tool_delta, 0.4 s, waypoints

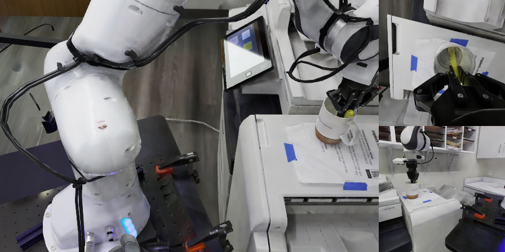R 402 739 709, 0 100 -1, 98 0 20, 16. Camera 839, 0 74 67, 100 0 0

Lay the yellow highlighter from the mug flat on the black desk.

R493487385505504492484
